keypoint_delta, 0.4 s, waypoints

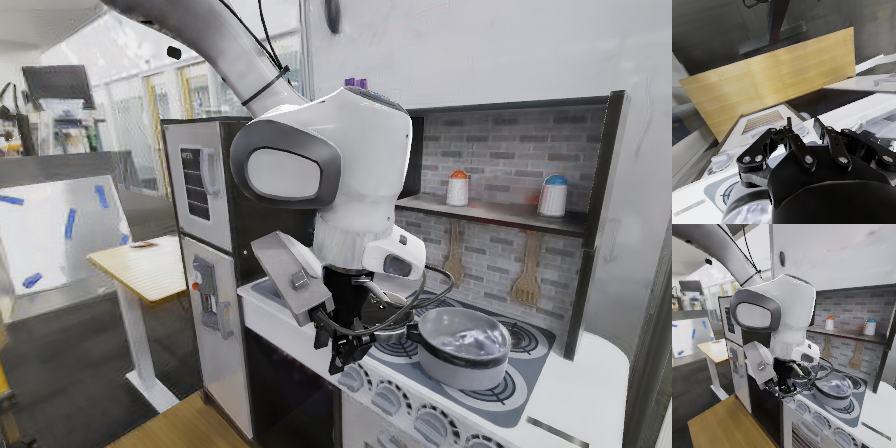R -16 302 399, -16 97 17, -49 -23 84, 44. Camera 405, -1 27 96, 100 2 0

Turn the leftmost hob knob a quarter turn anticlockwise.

R501615446420469604451403590
